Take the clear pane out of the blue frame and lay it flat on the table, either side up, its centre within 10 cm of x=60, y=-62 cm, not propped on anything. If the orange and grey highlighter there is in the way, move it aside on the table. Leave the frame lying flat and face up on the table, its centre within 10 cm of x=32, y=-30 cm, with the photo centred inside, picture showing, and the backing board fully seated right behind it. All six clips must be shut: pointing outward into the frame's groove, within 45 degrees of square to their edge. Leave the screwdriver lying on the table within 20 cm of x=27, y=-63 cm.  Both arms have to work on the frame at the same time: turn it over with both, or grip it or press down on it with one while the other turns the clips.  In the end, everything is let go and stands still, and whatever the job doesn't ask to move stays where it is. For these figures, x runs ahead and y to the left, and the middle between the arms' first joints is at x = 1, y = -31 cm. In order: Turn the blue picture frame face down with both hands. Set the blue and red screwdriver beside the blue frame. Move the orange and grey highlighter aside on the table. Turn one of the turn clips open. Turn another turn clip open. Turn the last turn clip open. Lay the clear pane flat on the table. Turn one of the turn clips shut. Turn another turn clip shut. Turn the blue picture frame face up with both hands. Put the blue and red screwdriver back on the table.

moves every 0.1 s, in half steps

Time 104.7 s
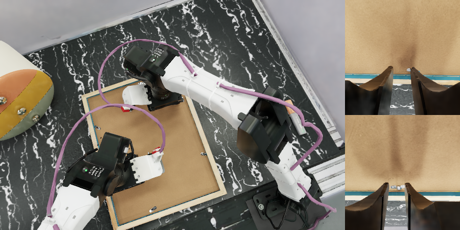C573 R500677315498600501467499594023 L463679257517598509532503405025

R506518496497502497500 L492540480488498504500
R508518495 L491540478488498504500
R506514496 L490538475488498504500
R505510498 L492534476488498504500
R503504499 L493530478490498505500
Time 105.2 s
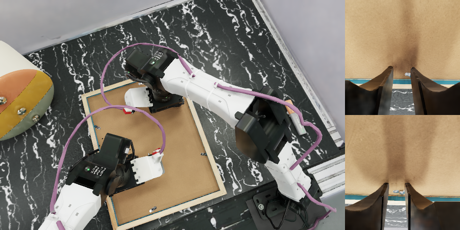C573 R502680314500600499467501594023 L463681256517598507532502405025

L494528481490498505500
L494528481490498505500
R500498500499500502495 L492526480490498505494
R500498500499500502495 L492526480490498505494
R500498500500500500486 L494522483490498503485
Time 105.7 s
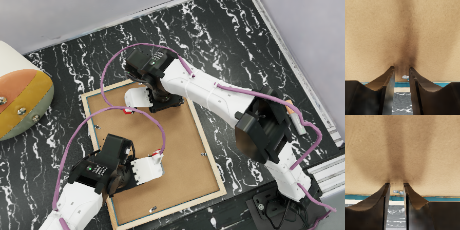C573 R501681314500600499467501595020 L462683255516599505532500405020

R501498498500500500489 L495514490495498502489
R501498498497500501483 L495512492495500502484
R500498494496500500491 L497508497497500501491
R499500491 L498506499
R499500491493500502500 L500504500
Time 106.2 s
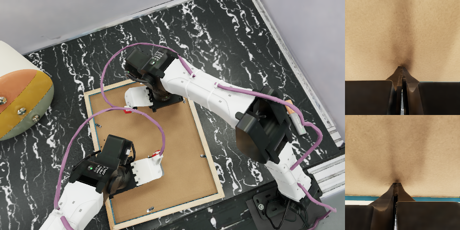C573 R502680315501600502467498595000 L462684254515599503533498405000

R499500491493500502500
R499500491493500502500
R499500491493500502500
R499502491493500502500
R499502491493500502500
R499500491493500502500
R499502491493500502500
R499500491493500502500
R499500491493500502500
R499500491493500502500
R499500491493500502500
R499502491493500502500
R499500491493500502500
R499500491493500502500
R499500491493500502500
R499502491493500502500
R500496487494498500514 L497500497497500501514
R504492484492498499513 L496498492497500501513
R506486485492500499512 L496494492496500500512
R507482492 L497488486493500502500
R507476492494500498500 L497482484493500502500
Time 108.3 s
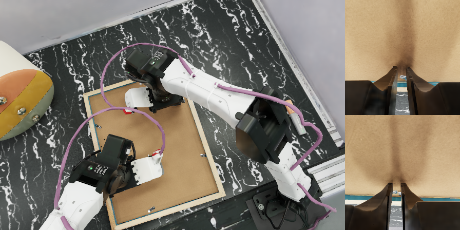C573 R502680313501600499467501594013 L462684254515599504533499405013

R507468492 L498474482493500502500
R508460495497500497500 L496466483493500502500
R507458498 L496458488494500500500
R497454507504500501500 L501446498500504500500
R485452518509502505500 L504436508505508498500
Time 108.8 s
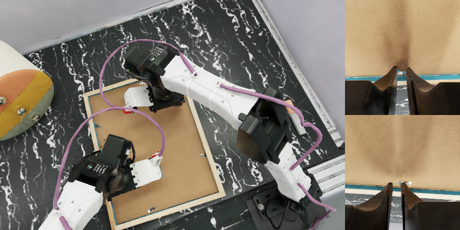C573 R503676312502600496467504594013 L461683251513599499533494406013

R484454509511504511500 L499438525508510496500
R489462494511506511500 L489438541508512496500
R512476462508506507500 L478444560508512496500
R521468439508506507500 L465458570503510497500
R511458448511504511500 L464474555498508499500
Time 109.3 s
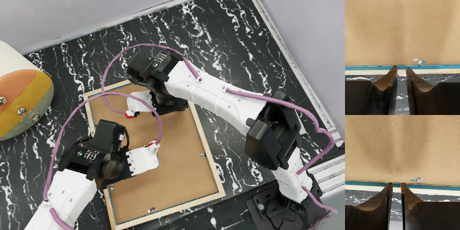C573 R505675307502600496470505595013 L459676260514599502530498405013

R508454450512504513507 L466480551496508499507
R498466476512504513507 L479478528497508497507
R502480490510504508505 L486474520499508497505
R492480504510502508500 L493476506501506496500
R490482509510502508500 L497476501501506496500
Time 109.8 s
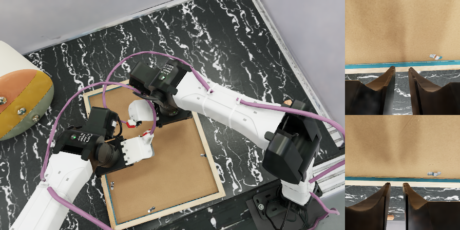C573 R507671300499600498471502596019 L455677266513599499529495404019

R493482508508502507500 L499476504501504496500
R493480506508502507500 L499476504
R495480507509500505500 L499478504
R496484505507500505500 L499484502
R499490504 L500490500
